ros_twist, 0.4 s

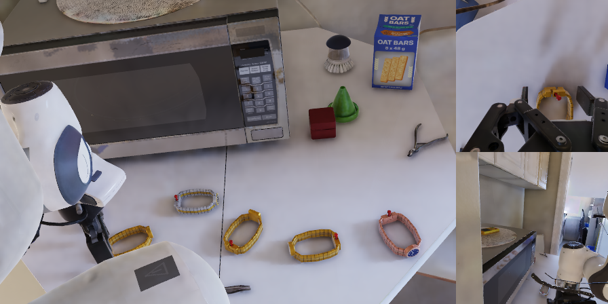R 368 226 23, 0 1 -100, 85 53 1, 68. Camera -101 -184 691, 71 23 -66, 17 -97 -15

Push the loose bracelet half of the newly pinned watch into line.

twist: {linear: {x: 0.000, y: -0.001, z: 0.001}, angular: {x: 0.00, y: 0.00, z: 0.00}}
gripper: {position: 0.068}
